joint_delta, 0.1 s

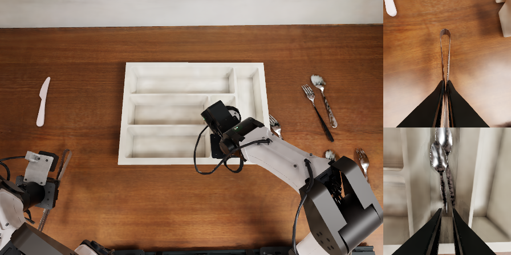R joints 34 101 61 -38 11 30, 306 -82 39, 26 -4 -97, 4 -100 5, 20. L joints 51 77 40 -41 25 62, 203 389 55, 42 -14 -90, -22 -97 5, 9. Camera 30 35 886, 37 -2 -93, -2 -100 1

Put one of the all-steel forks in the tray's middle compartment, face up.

R459400559400485459499 L391418577401460375491
